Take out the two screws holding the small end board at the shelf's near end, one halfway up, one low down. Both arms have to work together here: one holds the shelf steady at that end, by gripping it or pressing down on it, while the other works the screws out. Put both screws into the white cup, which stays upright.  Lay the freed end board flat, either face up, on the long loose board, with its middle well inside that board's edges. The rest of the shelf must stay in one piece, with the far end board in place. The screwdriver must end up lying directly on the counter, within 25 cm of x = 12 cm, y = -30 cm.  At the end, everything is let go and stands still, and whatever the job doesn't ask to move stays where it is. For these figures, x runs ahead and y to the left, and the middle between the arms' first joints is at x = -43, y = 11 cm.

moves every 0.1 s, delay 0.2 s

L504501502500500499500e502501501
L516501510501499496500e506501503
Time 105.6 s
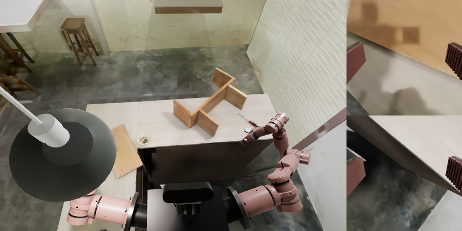C557 R614780384497595532573480565081e654749344 L393780371497596528576520439081e365753330

L532503519502499492500e512503506
L546504527503499489500e518506508
L558503533504498487500e524507509
L568501539505498485500e529507511
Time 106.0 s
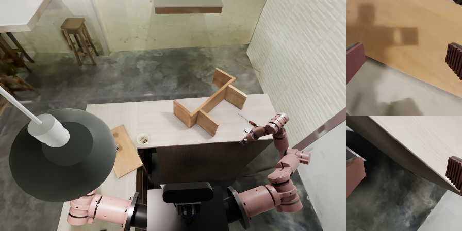C557 R614780384497595532573480565081e654749344 L402782376505595529578514440081e369754331

L576499542507499485500e533507511
L583495543508500485500e536506511
L588491542509501485500e540504511
L591485540510501486500e542502510
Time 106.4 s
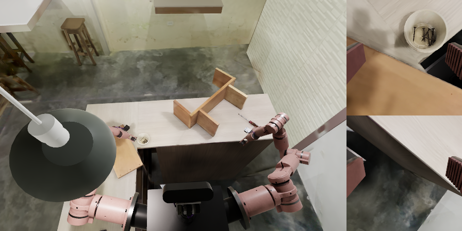C557 R614780384497595532573480565081e654749344 L432783394525589538582502442081e382758335

L592480535511503487500e543499509
L592475529513504488500e542498506
L588471521513505489500e541497504
L584468513513506490500e538495503
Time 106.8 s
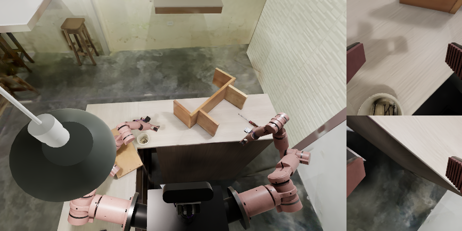C557 R614780384497595532573480565081e654749344 L471776411544574551580495440081e399759339

L577468506513506491500e534494501
L568469500512507493500e530494500
L556473497510506495500e525493500
L541478495508504496500e518494500
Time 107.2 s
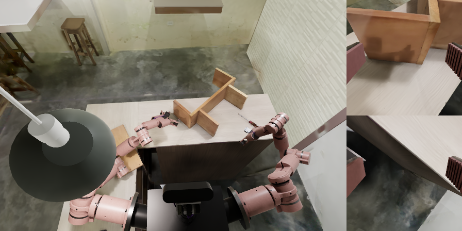C557 R614780384497595532573480565081e654749344 L505763417558556559573496432081e414757340

L523486496505503498500e510497500
L509495499e504498500
L502498501
hold
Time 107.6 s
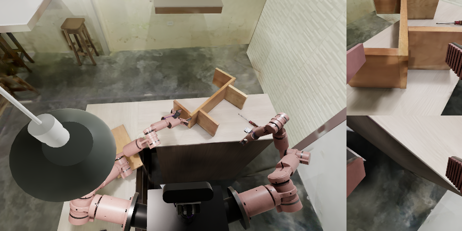C557 R614780384497595532573480565081e654749344 L520756415564548560569499428081e421756340

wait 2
L502500502e501499500
L507503507e505498500
L513508513e509495501
L518512518500499499500e511493501
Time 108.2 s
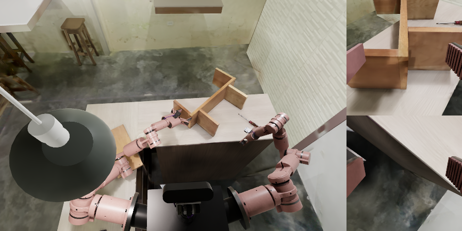C557 R614780384497595532573480565081e654749344 L521756416564548560569500428081e422755340

L520515521e514491501
L521518522e516489501
L520519521e517488501
L518520518e517489500
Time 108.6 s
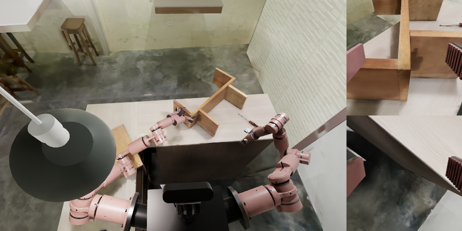C557 R614780384497595532573480565081e654749344 L528762424564547561570499428081e427752340

L516519515e515489499
L513517511e513490500
L509513508e510492499
L504507504e506495500
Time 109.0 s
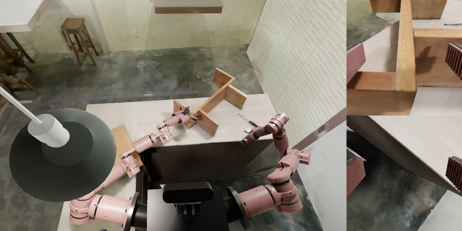C557 R614780384497595532573480565081e654749344 L536771431564547561569499428081e433748340

L501502501e503497500
hold
hold
hold
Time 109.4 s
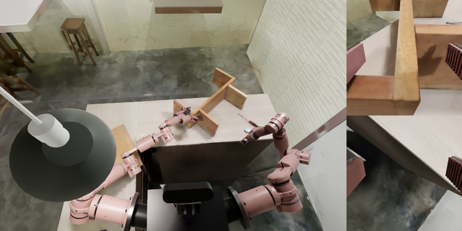C557 R614780384497595532573480565081e654749344 L537774433564547561570499428081e435747340

hold
R500500500500500500481 L500500501500500501460
R500500500500500500481 L500500501500500501460
R500500500500500500486 L501499500500500500460
L500500500500500500460
L500500500500500500461
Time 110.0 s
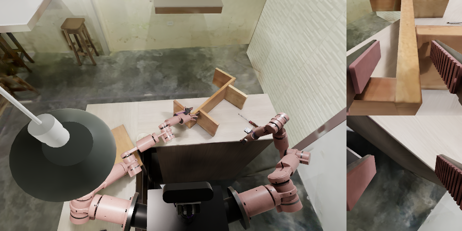C557 R614780384497595532573480565063e654749344 L537774433563547561570500428047e435746340

L500500500500500500474
L500500500500500500480
L500500500500500500480
L500500500500500500480
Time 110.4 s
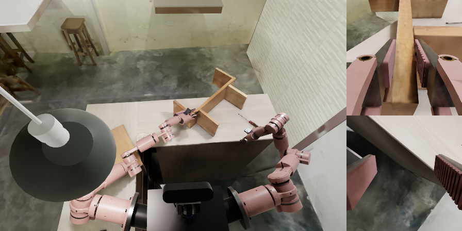C557 R614780384497595532573480565062e654750344 L538773433564547561569500428021e435746340

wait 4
R499501500e500501500
R495502500499497502500e500503499
R490504499497494505500e499505497
R485507499495492507500e499508495
R480508499495490510500e498510494
R477507499495489512500e498513492
R475507500496488515500e497514490
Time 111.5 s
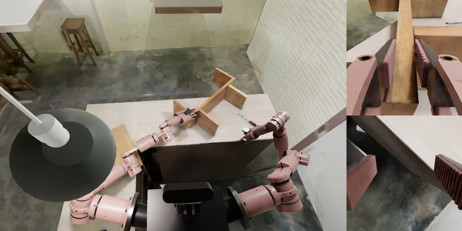C557 R608782384486595527568489573062e653752342 L538773433564547561569500428021e435746340

R474505502497488518500e498516488
R475503504498489519500e497517487
R476500508501490521500e497517486
R480497512503491523500e497518483
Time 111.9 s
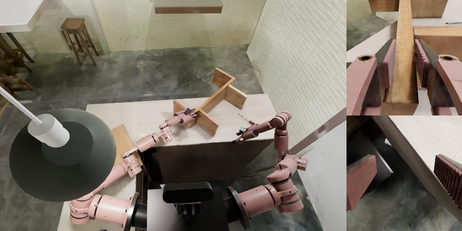C557 R597784385460590517553508584062e653758338 L538773433564547561569500428021e435746340

R487495516505494524500e497518482
R494494522507498524500e497518480
R503494526509502523500e497518479
R514495529511506522500e497517478
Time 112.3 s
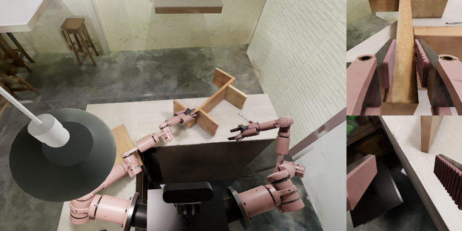C557 R589782391430570515537517591062e651766331 L538773433564547561569500428021e435746340

R526499531512510520500e497517476
R537503532512514517500e497515476
R546508530512517514500e497514476
R555514526511519511500e497512477
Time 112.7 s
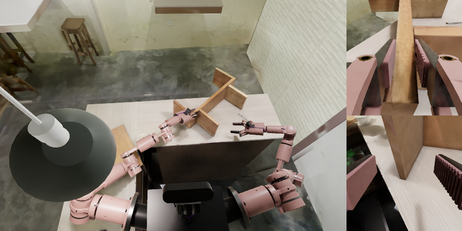C557 R597780404415540533541513590062e650772322 L538773433564547561569500428021e435746340

R562520521510520509500e498510478
R566524516508521506500e498509479
R566527509506521503500e498508480
R564528502505520501500e498507481
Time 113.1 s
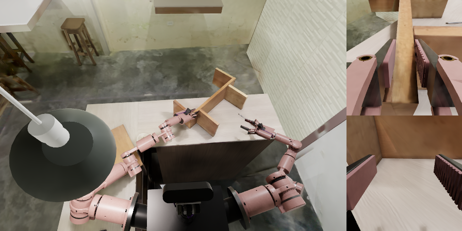C557 R621785416424519562564506577062e649777312 L538773433564547561569500428021e435746340

R559529497503518500500e498505483
R552527494502515499500e499504486
R542523492501513498500e499503489
R530517493500510499500e498503491
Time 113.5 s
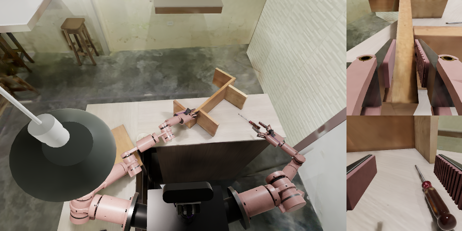C557 R647797417444512582582501557062e649780305 L538773433564547561569500428021e435746340

R517510495500505500500e500501495
R506504498e501500499
hold
hold
